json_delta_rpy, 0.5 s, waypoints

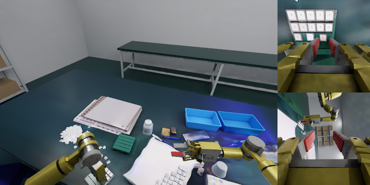R 428 -172 234, 2 100 6, 6 -6 100, 50. L 385 205 24, 0 0 -100, -65 -76 0, 27. Base. Camera 55 2 809, 83 0 -55, 0 -100 0

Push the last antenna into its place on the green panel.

{"right": {"position": {"x": -0.1, "y": 0.4, "z": 0.1}, "rotation": {"roll": -0.4, "pitch": -0.3, "yaw": -0.2}, "grip": 0.61}, "left": {"position": {"x": -8.0, "y": -19.0, "z": 6.6}, "rotation": {"roll": 0.0, "pitch": -0.1, "yaw": 0.0}, "grip": 0.00}, "base": {"forward": 0.0, "left": 0.2, "turn_left": 0.0}}
